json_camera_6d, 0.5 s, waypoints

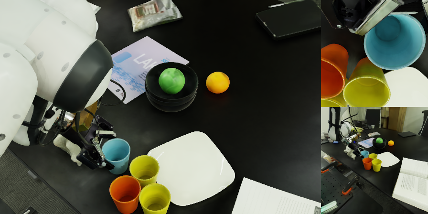R -123 134 1096, 70 57 42, 20 -73 65, 74. Camera 958, 0 -67 -74
{"arm": {"position": [-0.123, 0.134, 1.096], "rotation": [-0.682, 0.376, 0.628, 0.202, -0.728, 0.655], "gripper": 0.074}}

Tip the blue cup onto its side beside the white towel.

{"arm": {"position": [-0.115, 0.091, 1.085], "rotation": [-0.894, 0.103, 0.436, 0.236, -0.719, 0.654], "gripper": 0.034}}
